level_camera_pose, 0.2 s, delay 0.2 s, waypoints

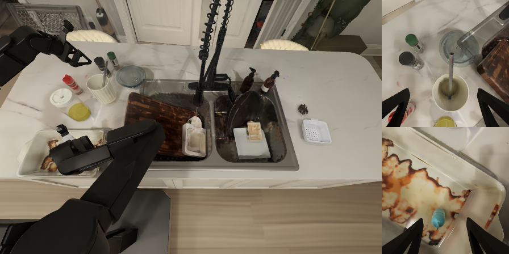R -437 696 227, -24 90 37, 83 -1 56, 58. L -447 519 579, 38 80 46, 77 0 -64, 91. Base. Camera 792, 4 90 44, 100 -4 0
R391674307476590537583499556058 L388630395538580546577500436091 B500500500

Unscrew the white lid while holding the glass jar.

R393663313482592535588499548100 L374633383557568546564497424099
